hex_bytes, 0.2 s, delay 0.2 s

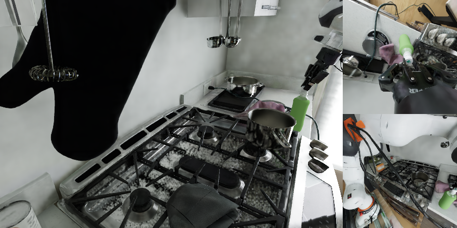R 584 284 833, -33 94 8, -23 0 -97, 29. Camera 504, -1 44 90, 100 2 0

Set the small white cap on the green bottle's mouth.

8008008008008008007B0
